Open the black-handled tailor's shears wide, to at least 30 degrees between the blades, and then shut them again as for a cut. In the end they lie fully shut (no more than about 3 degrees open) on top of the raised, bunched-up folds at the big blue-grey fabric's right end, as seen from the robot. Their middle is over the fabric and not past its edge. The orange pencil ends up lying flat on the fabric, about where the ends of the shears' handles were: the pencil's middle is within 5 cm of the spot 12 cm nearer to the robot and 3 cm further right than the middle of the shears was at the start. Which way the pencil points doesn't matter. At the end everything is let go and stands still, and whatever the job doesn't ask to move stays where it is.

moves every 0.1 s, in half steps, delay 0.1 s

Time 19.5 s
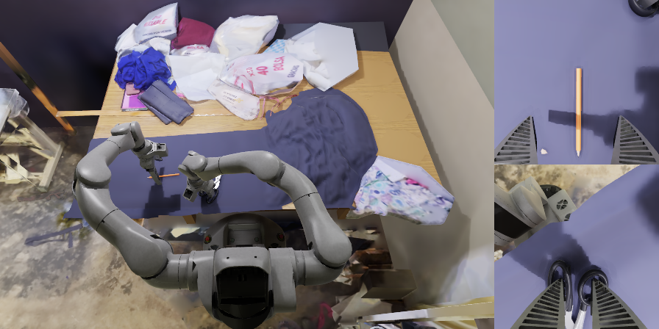C561 R449819390505599510412499548039e521707358 L390811416509600501512500401119e390678345

R500492500
R500490500
R499488501
R499490501500500500517
R500492500500500500517
R500492500500502500527
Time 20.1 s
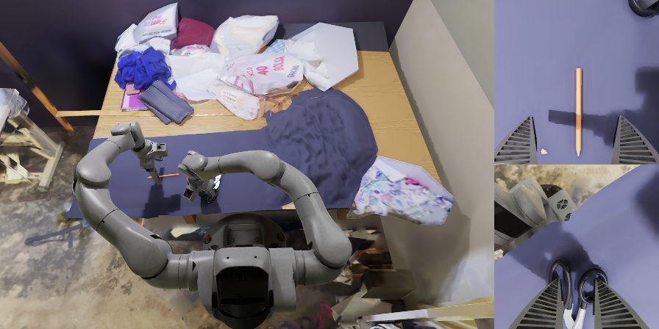C561 R449818390505599510412499548050e521707358 L390811416509600501512500401119e390678345

R499494501500502500520
R499494501500502500528
R500496500500500500520
R499500499500500500527
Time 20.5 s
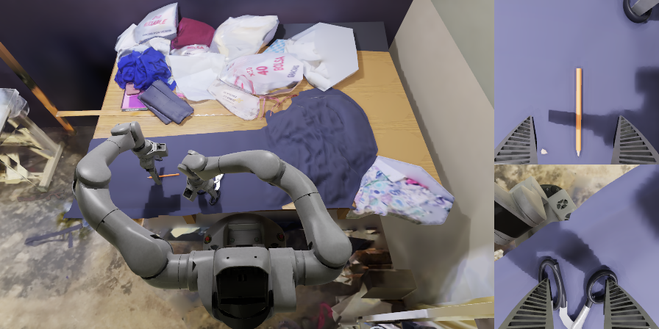C561 R449818391505599510412499548084e521706359 L390811416509600501512500401119e390678345

R500502500500500500520
R500502500500500500511
hold
hold
